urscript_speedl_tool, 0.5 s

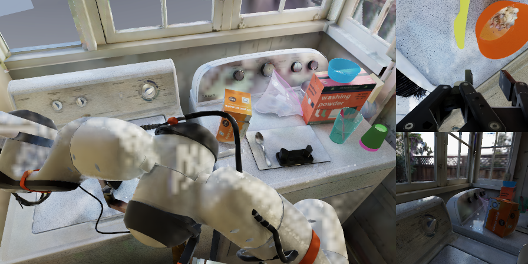R -453 710 585, 5 86 51, -83 -25 50, 36. Camera 869, 1 73 68, 100 -2 0

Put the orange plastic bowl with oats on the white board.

speedl(in_tool([0.000, 0.001, 0.000, 0.01, 0.01, 0.00]), a=5)
rq_move(146)
